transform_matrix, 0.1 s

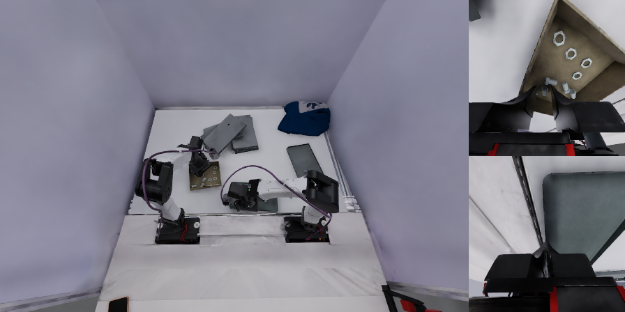R 70 -49 32, -4 10 -99, 99 -9 -5, 2. L 276 228 22, 14 -19 -97, -80 -61 1, 34. Camera -167 40 969, 50 -1 -87, -1 -100 0
right matrix: 0.094 0.995 -0.037 0.070 0.991 -0.090 0.102 -0.049 0.099 -0.047 -0.994 0.032; gripper: 0.002
left matrix: 0.588 -0.796 0.142 0.276 -0.772 -0.605 -0.195 0.228 0.241 0.005 -0.971 0.022; gripper: 0.034

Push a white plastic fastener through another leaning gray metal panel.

right matrix: 0.143 0.990 -0.015 0.085 0.982 -0.140 0.124 -0.057 0.121 -0.032 -0.992 0.069; gripper: 0.000
